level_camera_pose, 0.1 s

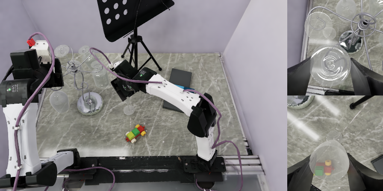R -71 768 482, -39 81 44, 75 0 66, 53. L -347 590 436, -16 60 79, 99 10 12, 69. Camera 966, 2 85 52, 100 -2 0
R482692371461581544575500566053 L413648359484560579599510512069

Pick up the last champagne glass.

R482691370461580545575500566034 L416648355484558580599511512054
